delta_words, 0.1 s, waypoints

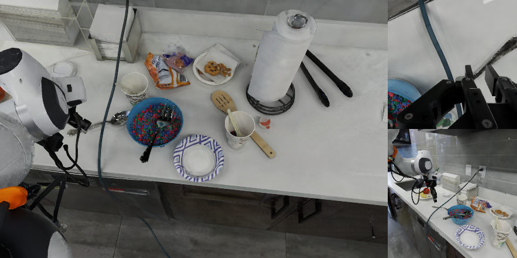R -336 772 402, 6 99 10, -88 1 48, 22. Camera 873, -1 89 46, 100 1 0

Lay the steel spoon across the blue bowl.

R right 8 down 10 away 20 cw 14 tipright 2 open 1
